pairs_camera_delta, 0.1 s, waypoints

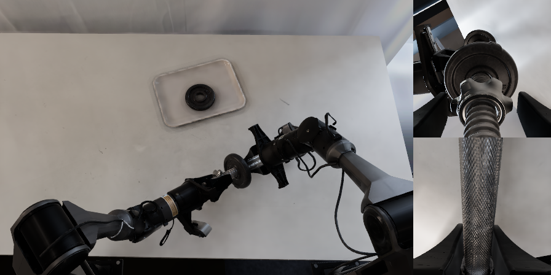R 115 69 876, -52 35 78, 44 89 -10, 25. L 29 105 825, 79 -34 51, -51 9 86, 65. Camera 930, -1 -41 -91

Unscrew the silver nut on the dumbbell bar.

R: position x=+1 y=+0 z=+0 rotation rx=+0.3 ry=-0.2 rz=-0.2 grip=-25 | L: position x=+0 y=+0 z=+0 rotation rx=+0.6 ry=-0.6 rz=-0.1 grip=-11
